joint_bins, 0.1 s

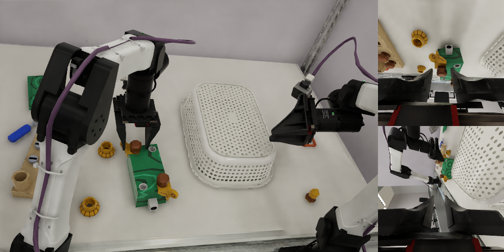R joints -16 88 57 -66 -75 -21, 240 -202 188, 23 94 -26, 18 -30 -94, 31. L joints -30 117 98 -74 -1 -35, 293 117 85, -5 3 -100, 8 -100 -3, 52. Camera -249 190 731, 66 -24 -71, -15 -97 19

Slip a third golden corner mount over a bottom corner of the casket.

128 128 128 128 128 128 87 128 128 134 126 128 128 146
